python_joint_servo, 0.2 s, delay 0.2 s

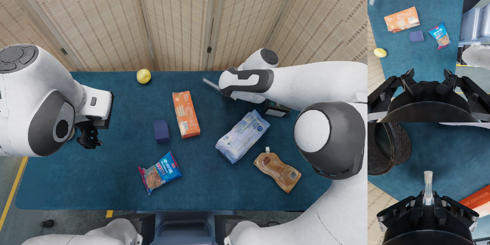R joints -22 35 24 -116 5 158 73, 643 -198 59, 18 25 -95, -81 58 0, 18. L joints -1 -41 0 -152 1 113 45, 338 252 322, 3 1 -100, -100 1 -3, 85. Camera 130 -17 875, 39 3 -92, 2 -100 -2
right.servo_j([-0.375, 0.608, 0.412, -2.025, 0.095, 2.764, 1.274])
right.gripper.move(0.018)
left.servo_j([-0.011, -0.708, 0.003, -2.660, 0.018, 1.980, 0.785])
left.gripper.move(0.085)

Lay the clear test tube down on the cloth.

right.servo_j([-0.341, 0.688, 0.383, -1.998, 0.083, 2.821, 1.276])
right.gripper.move(0.005)
